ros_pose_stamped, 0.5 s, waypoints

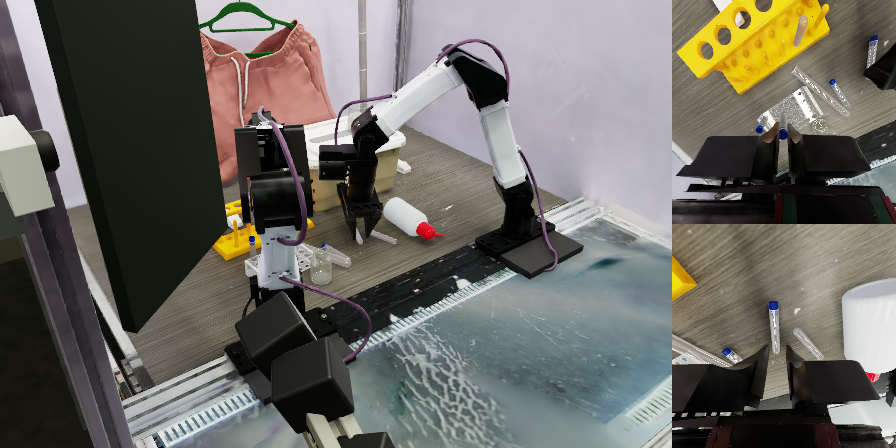R 206 -16 26, 30 -13 -94, -37 -93 1, 26. L 224 198 110, 47 -26 -84, -49 -87 0, 12. Camera -684 659 723, 71 -48 -52, -57 -82 0
right_pose: {position: {x: 0.2060, y: -0.0160, z: 0.0260}, orientation: {x: 0.968, y: -0.185, z: 0.163, w: 0.038}}
right_gripper: {position: 0.0264}
left_pose: {position: {x: 0.2240, y: 0.1976, z: 0.1095}, orientation: {x: 0.929, y: -0.244, z: 0.271, w: 0.069}}
left_gripper: {position: 0.0115}

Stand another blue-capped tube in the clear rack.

right_pose: {position: {x: 0.2087, y: -0.0147, z: 0.0174}, orientation: {x: 0.967, y: -0.186, z: 0.170, w: 0.033}}
right_gripper: {position: 0.0254}
left_pose: {position: {x: 0.2233, y: 0.1971, z: 0.0853}, orientation: {x: 0.926, y: -0.248, z: 0.275, w: 0.072}}
left_gripper: {position: 0.0004}
